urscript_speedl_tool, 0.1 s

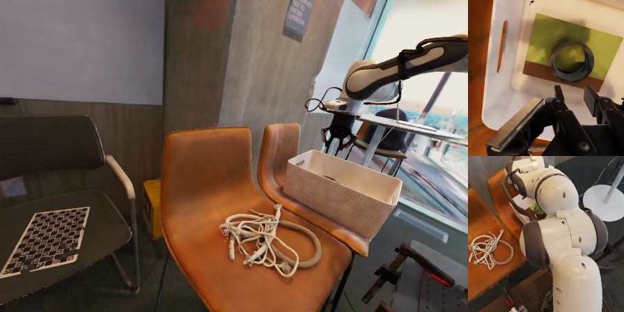R 458 229 740, 3 100 -1, 87 -3 -49, 32. Camera 398, 7 39 92, 99 -16 0

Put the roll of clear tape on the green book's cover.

halt
